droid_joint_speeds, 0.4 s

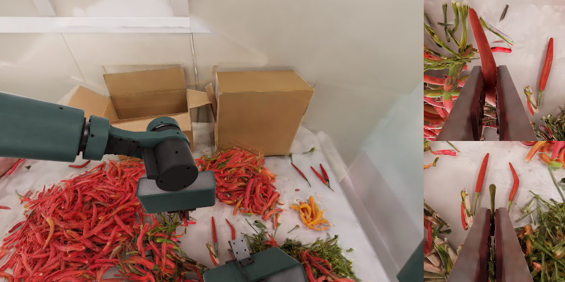R joints 37 103 130 113 28 -72 -41, 558 -41 73, 58 20 -79, 31 -95 -1, 1. L joints -66 100 38 -80 -130 58 -76, 645 77 71, -1 -1 -100, 14 -99 1, 6. Base. Camera 426 0 559, 70 2 -71, 2 -100 -1

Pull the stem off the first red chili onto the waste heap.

[0.12, -0.49, -0.27, 0.69, -0.30, -0.16, 0.26, 1.00, -0.14, -0.69, 0.17, -0.66, 0.34, -0.19, 0.12, 0.97, 0.000, 0.000, 0.000]
